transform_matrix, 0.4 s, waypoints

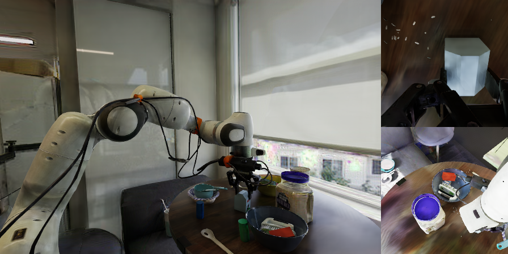R 687 37 57, 4 1 -100, -44 90 -1, 51. Camera 156 -548 397, 44 90 -6, 90 -44 -2
matrix: -0.898 -0.438 0.036 0.687 -0.438 0.899 0.007 0.037 -0.036 -0.010 -0.999 0.057; gripper: 0.051

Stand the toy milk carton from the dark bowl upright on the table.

matrix: -0.884 -0.461 0.076 0.704 -0.461 0.887 0.018 0.043 -0.075 -0.019 -0.997 0.059; gripper: 0.077
